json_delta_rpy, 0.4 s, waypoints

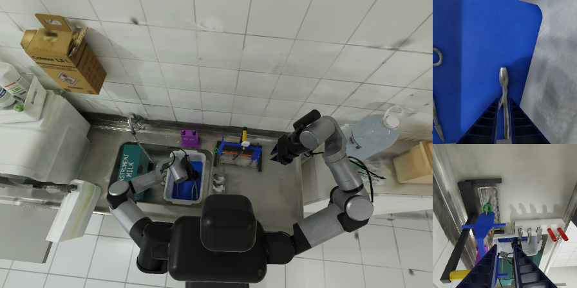R 355 -236 425, 1 23 -97, -100 9 1, 24. L 325 143 48, 8 -20 -98, 12 -97 21, 17. Camera 53 12 1326, 37 0 -93, 2 -100 1

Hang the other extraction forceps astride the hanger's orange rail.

{"right": {"position": {"x": -0.2, "y": 0.0, "z": -0.1}}, "left": {"position": {"x": 0.4, "y": -0.7, "z": -6.9}, "rotation": {"roll": 0.1, "pitch": -0.1, "yaw": -0.2}, "grip": 0.15}}
